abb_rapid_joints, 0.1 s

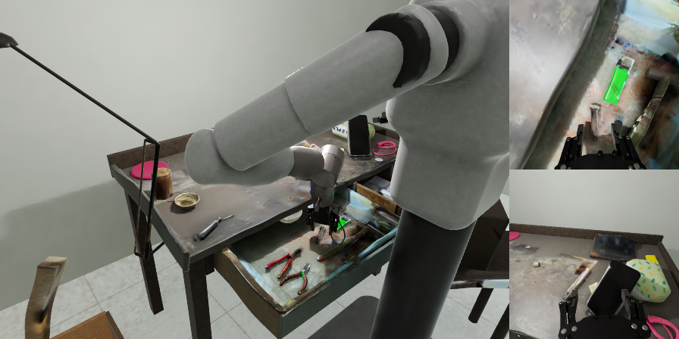R joints -41 11 32 -121 17 9 33, 360 -351 169, 94 21 -28, 22 -98 -1, 70. L joints -49 33 104 -106 -76 43 32, 258 17 -57, 15 -30 -94, -87 -49 1, 43. Camera -220 626 542, 70 -54 -48, -61 -79 0
T_ROB_R: MoveAbsJ [-41.0,11.2,32.0,-120.7,17.4,9.2,33.3], vmax, fine, tool0;
T_ROB_R: g_MoveTo 70.2;
T_ROB_L: MoveAbsJ [-48.9,32.8,103.9,-105.6,-76.3,43.2,32.4], vmax, fine, tool0;
T_ROB_L: g_MoveTo 42.9;

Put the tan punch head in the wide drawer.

T_ROB_L: MoveAbsJ [-51.8,36.6,99.5,-115.4,-84.3,48.9,39.1], vmax, fine, tool0;
T_ROB_L: g_MoveTo 44.4;
